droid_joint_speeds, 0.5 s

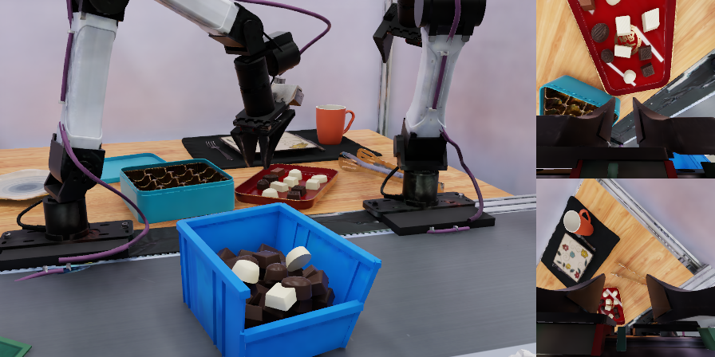R joints -17 65 73 -57 10 30, 266 -401 258, 56 -37 -74, -71 -67 -21, 84. L joints -69 103 76 -44 -8 -20, 141 -39 85, 23 -25 -94, -75 -67 0, 35. Camera -860 203 354, 93 -24 -29, -25 -97 0

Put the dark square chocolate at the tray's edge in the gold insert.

[0.00, 0.00, 0.00, 0.00, 0.00, 0.00, 0.00, -0.13, 0.32, 0.30, -0.12, -0.17, -0.58, 0.53]
